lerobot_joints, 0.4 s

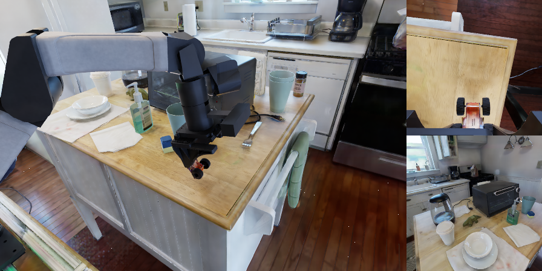R joints -41 137 131 -77 6 45, 357 -292 82, 3 -16 -99, -100 -7 -1, 52. Camera 7 -555 423, 70 46 -54, 52 -85 -5
{"j1.pos": -41.0, "j2.pos": 136.5, "j3.pos": 131.1, "j4.pos": -77.4, "j5.pos": 5.8, "j6.pos": 44.8, "grip.pos": 71}

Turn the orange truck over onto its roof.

{"j1.pos": -43.6, "j2.pos": 140.2, "j3.pos": 131.0, "j4.pos": -68.1, "j5.pos": 7.8, "j6.pos": 36.0, "grip.pos": 65}
